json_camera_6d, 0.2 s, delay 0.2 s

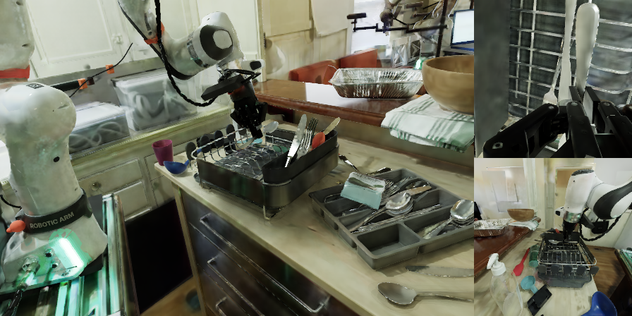R 59 -71 887, 35 91 21, -71 11 69, 9. Camera 484, -10 -90 -43
{"arm": {"position": [0.059, -0.071, 0.887], "rotation": [-0.609, 0.396, -0.688, -0.711, 0.112, 0.694], "gripper": 0.009}}

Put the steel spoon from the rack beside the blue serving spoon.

{"arm": {"position": [-0.002, -0.102, 0.927], "rotation": [-0.560, 0.404, -0.724, -0.758, 0.102, 0.644], "gripper": 0.000}}
